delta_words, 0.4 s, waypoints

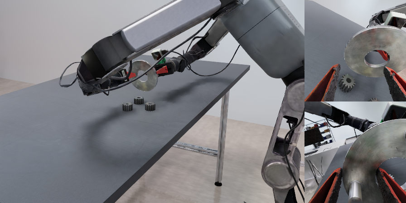R 6 301 1256, -51 -2 -86, -83 28 49, 43. L -99 314 1236, 51 11 85, 80 -42 -43, 60. Camera 437, 0 32 95, 100 -1 0

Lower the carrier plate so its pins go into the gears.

R left 1 up 12 near 9 tipnear 4 ccw 1 tipleft 3 close 43 L right 1 down 1 tipaway 1 ccw 1 tipright 1 close 1
